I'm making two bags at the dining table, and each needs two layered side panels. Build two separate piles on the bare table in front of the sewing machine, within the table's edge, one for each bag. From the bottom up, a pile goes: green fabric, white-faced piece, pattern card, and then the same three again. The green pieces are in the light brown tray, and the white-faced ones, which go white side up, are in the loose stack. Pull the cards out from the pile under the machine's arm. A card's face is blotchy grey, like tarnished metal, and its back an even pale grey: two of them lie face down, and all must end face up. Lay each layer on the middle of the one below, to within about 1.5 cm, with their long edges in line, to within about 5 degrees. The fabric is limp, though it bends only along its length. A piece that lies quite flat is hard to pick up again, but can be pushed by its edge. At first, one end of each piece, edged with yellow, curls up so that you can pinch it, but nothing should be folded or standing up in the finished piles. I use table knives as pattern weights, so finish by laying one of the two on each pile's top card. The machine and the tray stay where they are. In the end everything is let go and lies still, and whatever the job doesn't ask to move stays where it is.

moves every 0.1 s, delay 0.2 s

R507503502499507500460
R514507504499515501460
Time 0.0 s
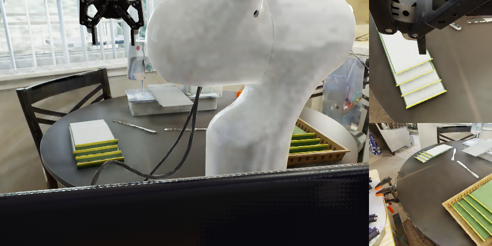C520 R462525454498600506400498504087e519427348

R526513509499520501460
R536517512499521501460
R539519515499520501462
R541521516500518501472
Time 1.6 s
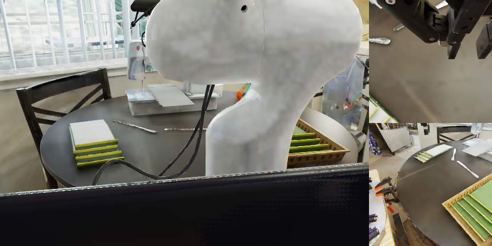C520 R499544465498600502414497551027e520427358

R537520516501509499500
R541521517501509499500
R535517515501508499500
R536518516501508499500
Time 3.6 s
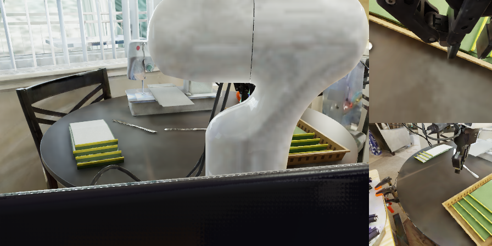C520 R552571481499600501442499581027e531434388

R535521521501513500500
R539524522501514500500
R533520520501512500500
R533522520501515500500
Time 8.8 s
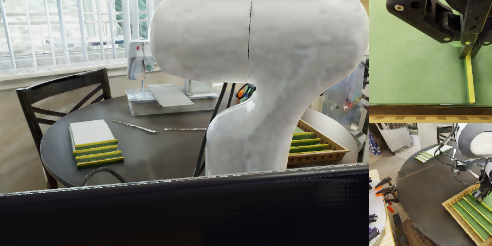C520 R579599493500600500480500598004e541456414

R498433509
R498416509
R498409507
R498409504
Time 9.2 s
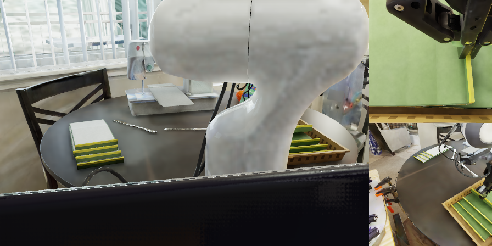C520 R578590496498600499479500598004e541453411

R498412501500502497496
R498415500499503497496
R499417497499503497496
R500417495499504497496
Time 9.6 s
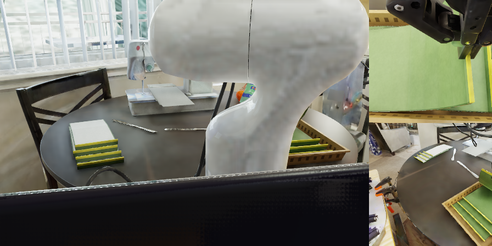C520 R577565500497600500477499597004e538444402

R501417492499502497496
R502417489499500497496
R497419485500493497496
R492422483500487497496
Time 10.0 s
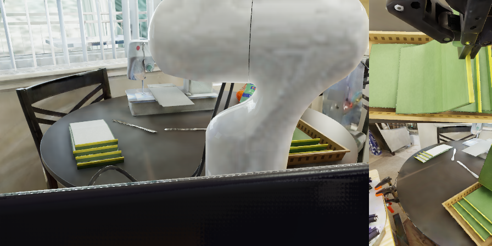C520 R577541501497600500476500597004e536438394

R481443477500483497496
R471463472500482497496
R465480469500482498496
R461493466500483498496
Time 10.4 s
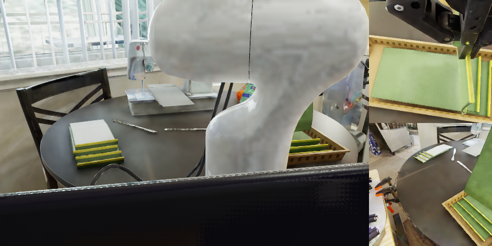C520 R574519497498600500464500593004e534434386

R459499462500483498496
R459500460501483498496
R469500467502487498496
R470499468503488497496
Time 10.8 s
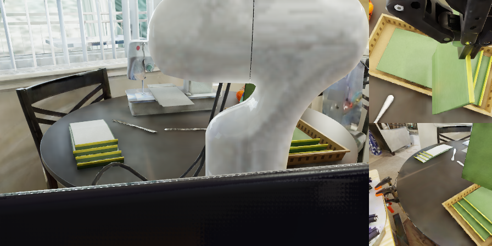C520 R562516491498600498448501585004e530430378

R469500468503487497496
R465501467504485497496
R472501473504488498496
R471501473505488498496
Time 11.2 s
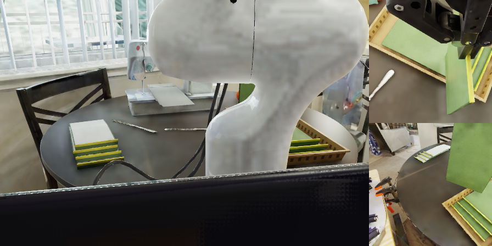C520 R552516482498600496436502577004e528428369

R470501472505487498496
R466502470505485498496
R472501475505489498496
R471501475505488498496
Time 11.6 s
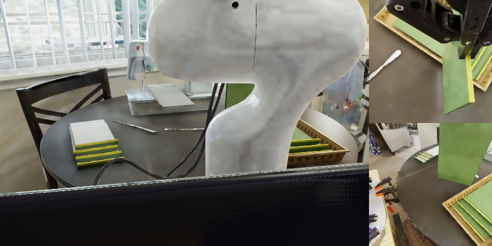C520 R542516475498600495426501568004e526427361

R470501474505487498496
R466502471505485498496
R472502476505489498496
R471503475505488499496
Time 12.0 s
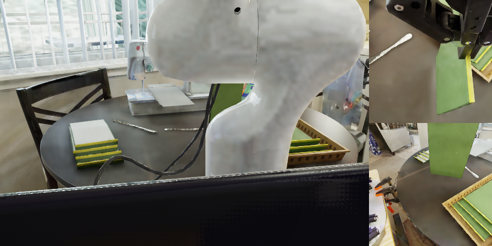C520 R532516468498600495418502557004e524426354

R470503474505487499496
R466504472505485500496
R472504477505489500496
R469504476506489501496
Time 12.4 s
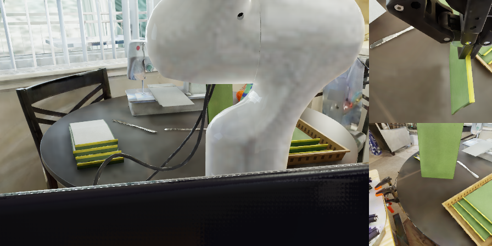C520 R522517461500600495411502545004e523427347

R467504475505488501496
R462505473505486502496
R469504478505489502496
R469504477505488502496
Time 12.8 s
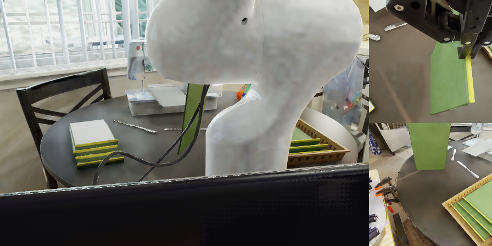C520 R512518455501600495406503533004e523427340

R467505476505487502496
R463506474505486502496
R469505478505489502496
R468505478505489502496
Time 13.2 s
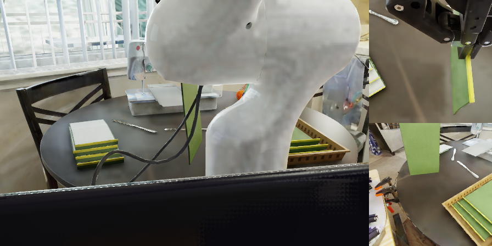C520 R503519448502600495402503519004e524428335

R467505477505488503496
R464505476504486503496
R470505479504489503496
R473504482505490503496
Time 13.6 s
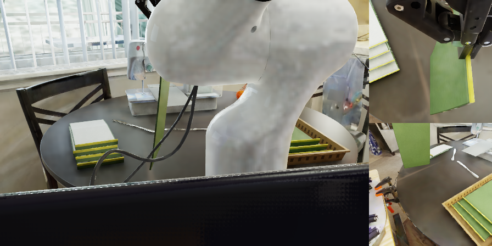C520 R493520441502600496400502506004e525429331

R477504484504492503496
R479504486504492503496
R482504488504494503496
R484504491504495503496
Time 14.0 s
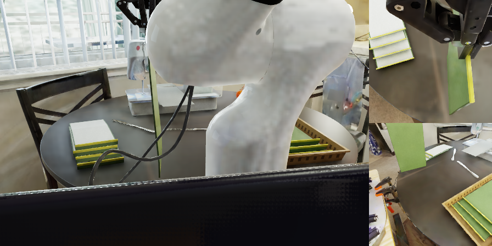C520 R484520435502600496400502495004e527430328

R487503493504496503496
R489503494504497503496
R489502495505497503496
R490503495505497503496
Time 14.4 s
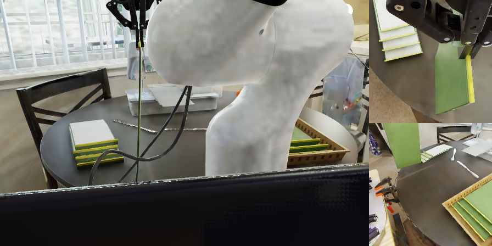C520 R480521432503600496401502489004e527431327

R489503495504497503496
R491502496504498503496
R494502498504499503496
R496502499504500503496
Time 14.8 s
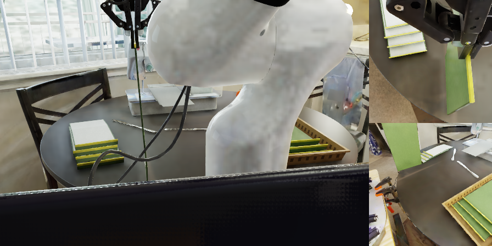C520 R478521431503600496401502485004e528431327

R497502500504501503496
R497502500504501503496
R497502500504501503496
R498501499503501503496
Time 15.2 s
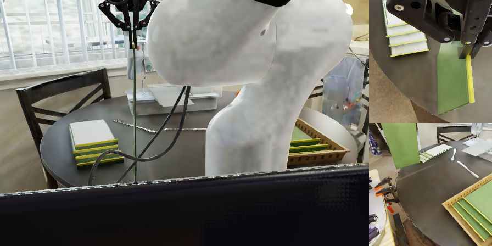C520 R477521430503600496401502484004e528431327

R499500499502501502496
hold
hold
hold
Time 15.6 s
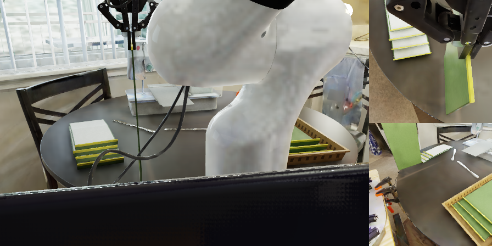C520 R476522430501600499401501484004e529431325

hold
hold
hold
hold
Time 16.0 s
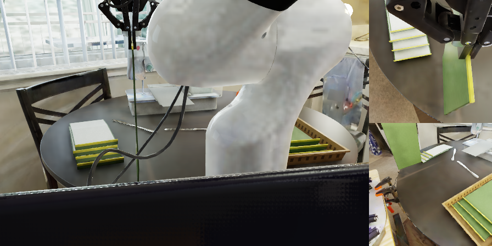C520 R477521430500600500401500484004e529432324

hold
hold
hold
hold
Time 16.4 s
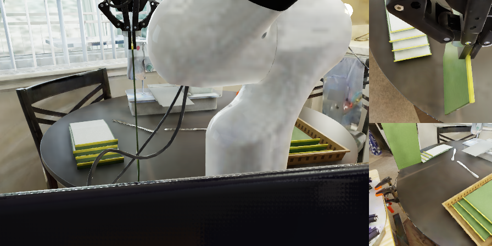C520 R477521430500600500401500485004e530432324

hold
hold
hold
R500498501
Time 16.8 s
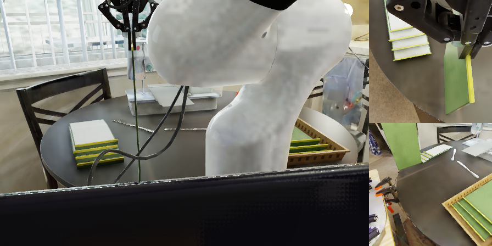C520 R477522430500600499401500485004e529432325

R500498501
hold
hold
hold
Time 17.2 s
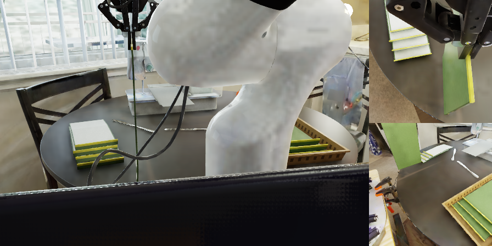C520 R476522430500600499401500485004e529432325

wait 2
R501508500
R501515500
R501522500
R501527500
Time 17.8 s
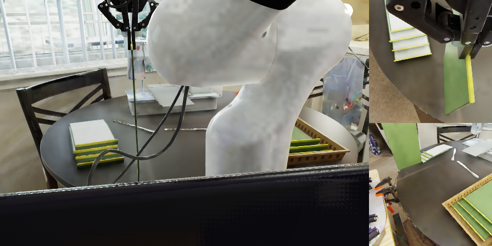C520 R476522430500600499401500485004e529431325

R502525499
R504521498
R507518498
R510516499
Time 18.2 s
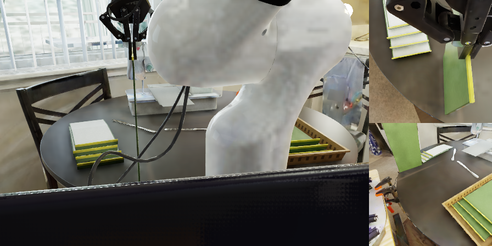C520 R476528431500600498401500485004e528430328

R518516500
R525517502
R535522504
R543529505502498500496
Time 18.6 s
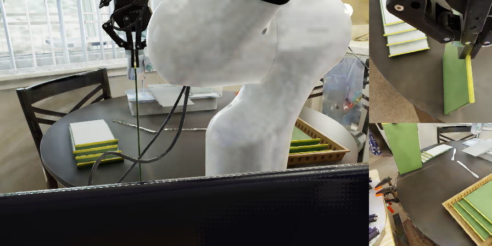C520 R478531431500600498401500486004e528430329

R545531504502497499496
R545533504502497499496
R545533504502497499496
R545534504502497499496
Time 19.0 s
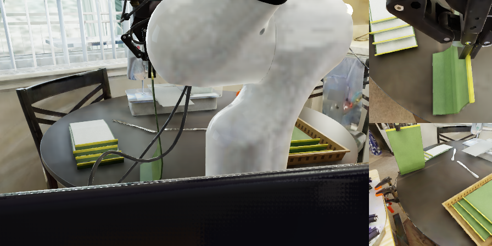C520 R488538433499600498401499487004e528430329

R534526503502497499496
R534527502502497499496
R535528503502497499496
R541532504501497499496
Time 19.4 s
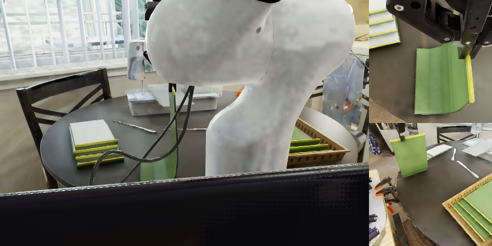C520 R498546434499600498401499488004e528429331

R533526502501497499496
R534528502501497499496
R535530502501496499496
R540533503501496499496
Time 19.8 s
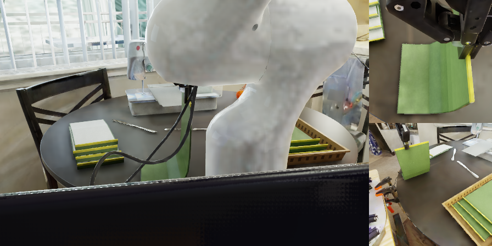C520 R507553436499600499401499488004e527428335

R533527501500496499496
R534528501500497499496
R534529501500497499496
R539533502501497499496
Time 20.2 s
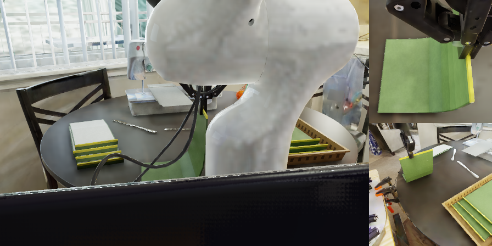C520 R516561437499600499401499488004e527427341

R532527500501496499496
R532529500500496499496
R533530500500496499496
R537533501500496499496
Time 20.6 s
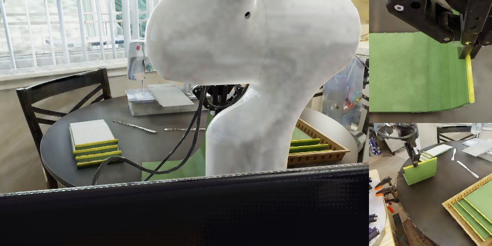C520 R525568439499600500401499488004e526426350

R540537501500497499496
R540540502500497499496
R535538502499497499496
R533539503499497499496
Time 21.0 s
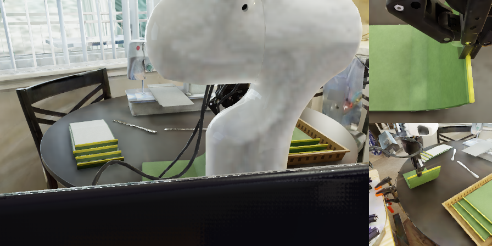C520 R534577439499600500401499488004e527427361

R532541504499497499496
R528536504500497499496
R527536503500497499496
R525535503500497500496
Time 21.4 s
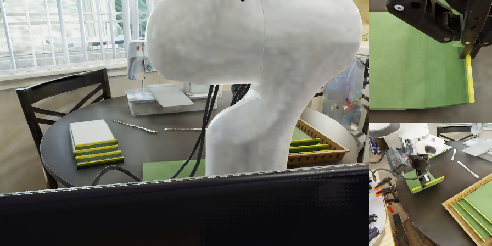C520 R543587440499600500401499487004e528429375

R520531503500497500496
R516528502
R510519501
R505511501
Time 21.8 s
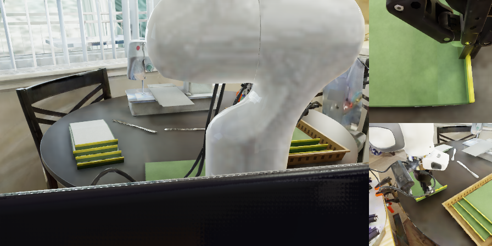C520 R550596441500600499401500487004e528434388

R502505500
hold
hold
hold
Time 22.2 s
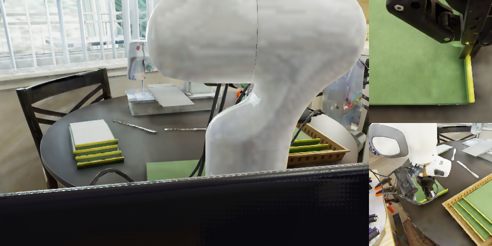C520 R551600442500600498401500487004e530437393

R500499498501498500523
R500499497500499500523
R500499497500499500522
R500499497500500500512
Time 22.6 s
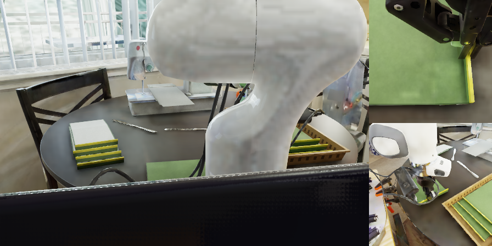C520 R552600442500600500401500485010e530437393

R500499497
R499499497
R499499498
hold
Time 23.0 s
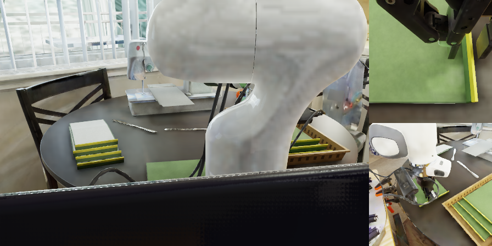C520 R552600442500600499401500485027e530437393

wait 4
R507500502
R512501502
R513501502
R514504504
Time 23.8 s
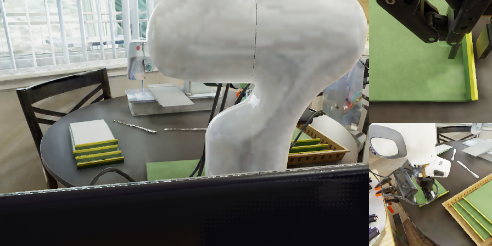C520 R552600441500600500401500485027e530437393

R512507505
R509508506
R508510506
R508513506
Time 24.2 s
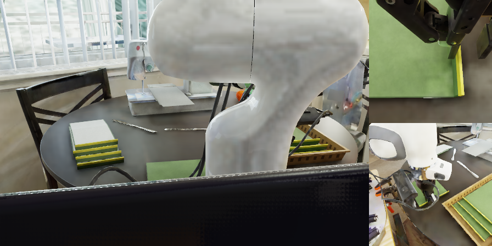C520 R556600441500600500401500486027e532437393

R507514506
R506516506
R505517506
R504516506
